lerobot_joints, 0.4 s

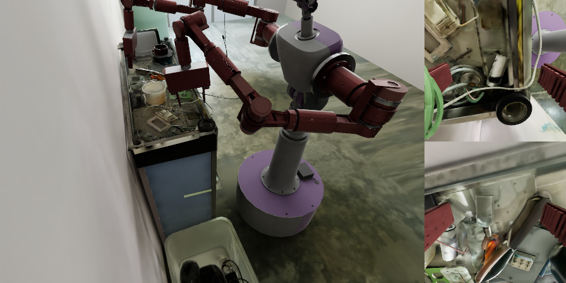R joints 28 59 5 -33 83 95 14, 768 -528 115, 15 -5 -99, -22 -98 1, 92. L joints -23 107 -30 -51 -83 113 29, 557 -13 144, -11 -9 -99, -99 14 9, 92. Base. Camera 730 799 697, -22 -69 -69, -95 30 0
{"right_j1.pos": 27.8, "right_j2.pos": 58.9, "right_j3.pos": 4.9, "right_j4.pos": -33.4, "right_j5.pos": 83.3, "right_j6.pos": 94.7, "right_j7.pos": 14.4, "right_grip.pos": 100, "left_j1.pos": -22.7, "left_j2.pos": 107.0, "left_j3.pos": -30.4, "left_j4.pos": -50.9, "left_j5.pos": -83.4, "left_j6.pos": 113.2, "left_j7.pos": 28.5, "left_grip.pos": 100, "forward.pos": 0.0, "left.pos": 0.0, "turn_left.pos": 0.0}

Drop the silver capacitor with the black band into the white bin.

{"right_j1.pos": 24.9, "right_j2.pos": 62.0, "right_j3.pos": 7.3, "right_j4.pos": -30.3, "right_j5.pos": 83.6, "right_j6.pos": 96.7, "right_j7.pos": 14.7, "right_grip.pos": 100, "left_j1.pos": -22.7, "left_j2.pos": 107.0, "left_j3.pos": -30.4, "left_j4.pos": -50.9, "left_j5.pos": -83.4, "left_j6.pos": 113.2, "left_j7.pos": 28.5, "left_grip.pos": 100, "forward.pos": 0.0, "left.pos": 0.0, "turn_left.pos": 0.0}
